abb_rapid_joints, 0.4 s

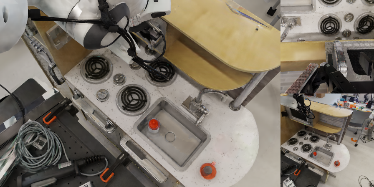R joints 2 9 2 -129 3 155 -2, 611 47 382, 28 6 -96, -8 100 4, 51. Camera 267 -284 1062, 29 29 -91, 71 -71 0
MoveAbsJ [2.5,8.8,1.6,-128.7,2.5,155.3,-2.2], vmax, fine, tool0;
g_MoveTo 51.1;

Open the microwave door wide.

MoveAbsJ [2.0,13.6,2.0,-124.2,3.6,156.5,-3.4], vmax, fine, tool0;
g_MoveTo 51.6;
